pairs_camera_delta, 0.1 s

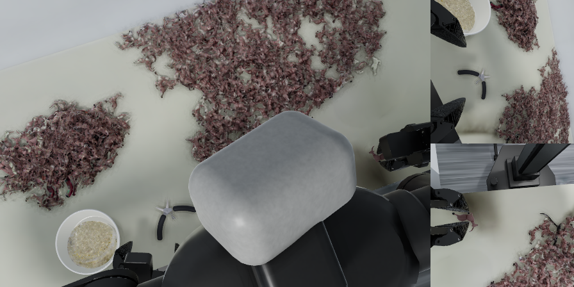R 389 32 1098, -25 23 94, -22 -96 17, 18. L -134 216 1046, 3 -50 87, 100 4 -1, 92. Camera 1162, 0 -18 -98

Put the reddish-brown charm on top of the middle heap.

R: position x=-16 y=-13 z=+1 rotation rx=+0.0 ry=-0.1 rz=+0.0 grip=-18 | L: position x=+0 y=+0 z=+0 rotation rx=+0.0 ry=+0.0 rz=+0.1
